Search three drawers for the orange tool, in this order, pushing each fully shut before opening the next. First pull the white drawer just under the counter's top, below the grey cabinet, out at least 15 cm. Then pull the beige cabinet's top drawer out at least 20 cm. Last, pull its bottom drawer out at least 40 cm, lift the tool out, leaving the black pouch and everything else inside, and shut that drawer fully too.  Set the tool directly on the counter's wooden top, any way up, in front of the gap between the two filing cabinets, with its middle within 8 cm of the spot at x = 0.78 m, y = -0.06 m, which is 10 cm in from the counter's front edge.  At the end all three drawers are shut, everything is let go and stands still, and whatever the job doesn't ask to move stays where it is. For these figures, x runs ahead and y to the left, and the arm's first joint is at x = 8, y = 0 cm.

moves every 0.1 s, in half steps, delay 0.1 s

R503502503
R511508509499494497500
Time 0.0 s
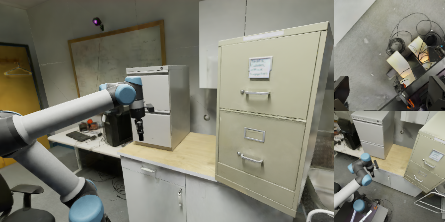C514 R464582443502600502527502404085

R522516520496486494500
R535528534493476491500
R551544550491466485500
R561558567488456482500
R568574585485448479500
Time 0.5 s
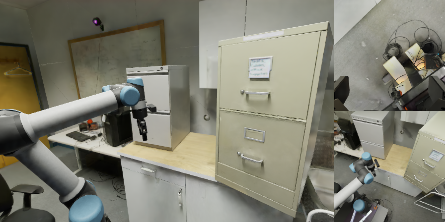C514 R469585448507600500537498407085

R571588604482440475500
R570602623480432470500
R563614639477426467500
R551626652474420463500
R536636663473416461500
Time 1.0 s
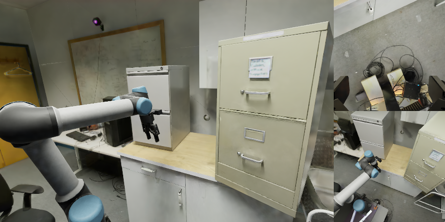C514 R480599466523597496564482426085

R515646669471414460500
R494654673470412457500
R469660671469412454500
R445664666468412452500
R421664656468414452500
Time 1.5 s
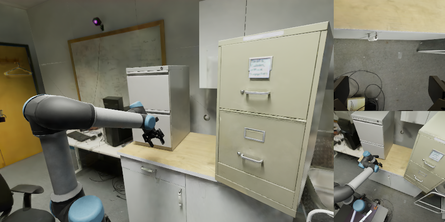C514 R482618489544590498582459460085

R400662640467416449500
R381658621467420449500
R367654600469424450500
R357646576472428449500
R351638554473432452500
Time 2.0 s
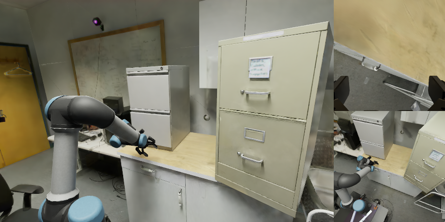C514 R468641511565576508576435504085

R350628532475438452500
R352616511476444453500
R359606495477450456500
R369594482480456459500
R383582473481460462500
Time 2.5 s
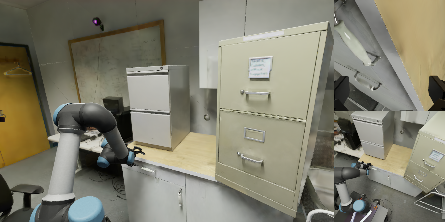C514 R446660517577560523551421534085

R399568466484466467500
R415556464486472472500
R433544468490480478500
R453532473492486484500
R471522481496490490500
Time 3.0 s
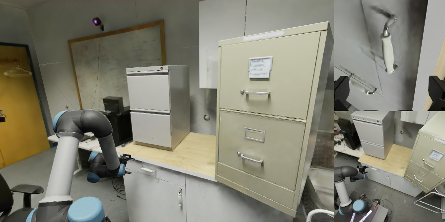C514 R431669513581549532531417547085

R484514487496494494500
R491510490
R497508492
R499506493
R499504493
